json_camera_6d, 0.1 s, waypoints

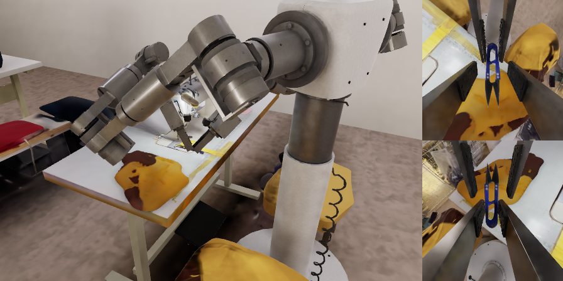R -49 24 1084, -69 72 9, -17 -28 95, 20. L -79 14 1076, 42 86 31, 15 27 -95, 46. Camera 655, 1 -87 -49
{"right": {"position": [-0.049, 0.024, 1.084], "rotation": [-0.703, -0.638, -0.314, -0.170, -0.278, 0.946], "gripper": 0.020}, "left": {"position": [-0.079, 0.014, 1.076], "rotation": [0.896, -0.444, 0.018, 0.152, 0.268, -0.951], "gripper": 0.046}}

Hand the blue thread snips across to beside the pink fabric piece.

{"right": {"position": [-0.049, 0.024, 1.084], "rotation": [-0.709, -0.633, -0.311, -0.171, -0.273, 0.947], "gripper": 0.000}, "left": {"position": [-0.091, -0.022, 1.060], "rotation": [0.897, -0.442, 0.017, 0.150, 0.267, -0.952], "gripper": 0.046}}
